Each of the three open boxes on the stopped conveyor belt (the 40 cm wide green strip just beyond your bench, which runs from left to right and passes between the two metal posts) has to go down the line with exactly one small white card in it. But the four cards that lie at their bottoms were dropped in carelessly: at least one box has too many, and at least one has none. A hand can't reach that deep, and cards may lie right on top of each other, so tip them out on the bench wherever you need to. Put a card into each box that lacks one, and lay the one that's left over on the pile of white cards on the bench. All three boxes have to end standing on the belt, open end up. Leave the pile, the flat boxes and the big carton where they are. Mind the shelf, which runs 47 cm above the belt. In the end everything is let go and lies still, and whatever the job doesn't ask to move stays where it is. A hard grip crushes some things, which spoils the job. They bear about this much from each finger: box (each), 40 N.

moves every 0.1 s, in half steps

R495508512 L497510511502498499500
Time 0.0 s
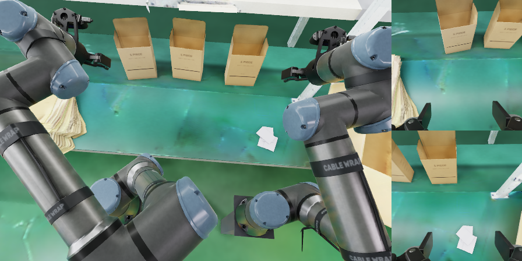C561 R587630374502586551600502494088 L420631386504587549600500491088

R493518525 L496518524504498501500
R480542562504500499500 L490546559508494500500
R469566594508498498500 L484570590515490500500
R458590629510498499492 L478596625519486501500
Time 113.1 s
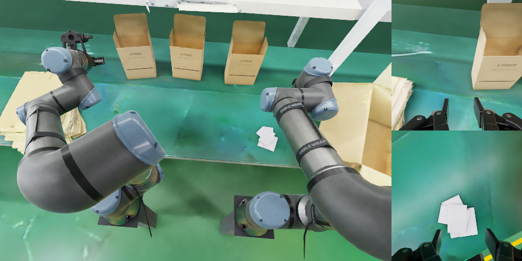C561 R601698377500600500583500444066 L395666427491571570599500513040

hold
hold
hold
hold
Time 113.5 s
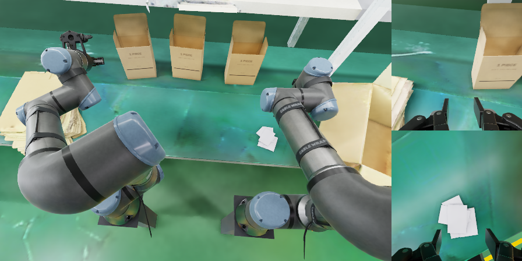C561 R601698377500600500583500444066 L395666426491571570599500513040

hold
hold
hold
hold
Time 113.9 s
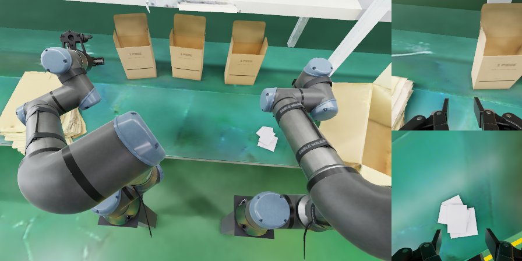C561 R601698377500600500583500444066 L395666426491571570599500513040

hold
hold
hold
hold
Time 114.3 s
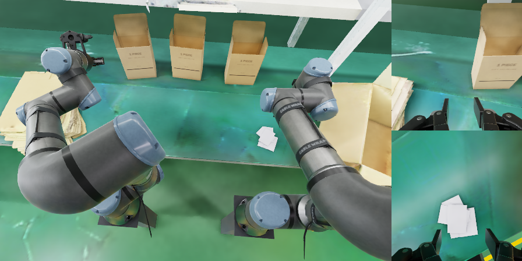C561 R601698377500600500583500444066 L395666426491571570599500513040

hold
hold
hold
hold
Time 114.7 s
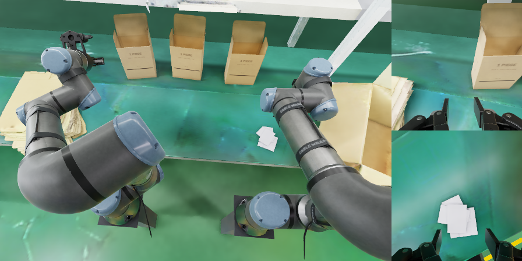C561 R601698377500600500583500444066 L395666426491571570599500513040

done
